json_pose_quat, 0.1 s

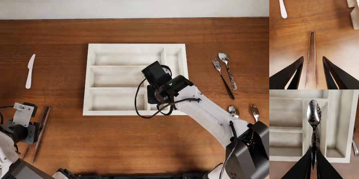R 321 -71 101, 33 1 -94, 2 -100 0, 11. L 213 398 72, 44 -11 -89, -21 -98 1, 51. Camera 30 35 886, 37 -2 -93, -2 -100 1
{"right": {"position": [0.321, -0.071, 0.101], "rotation": [0.001, -0.986, -0.012, -0.166], "gripper": 0.011}, "left": {"position": [0.213, 0.398, 0.072], "rotation": [0.032, 0.967, -0.103, 0.231], "gripper": 0.051}}

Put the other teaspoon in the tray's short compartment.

{"right": {"position": [0.322, -0.070, 0.077], "rotation": [0.004, -0.986, -0.010, -0.169], "gripper": 0.000}, "left": {"position": [0.211, 0.399, 0.047], "rotation": [0.037, 0.966, -0.102, 0.233], "gripper": 0.052}}
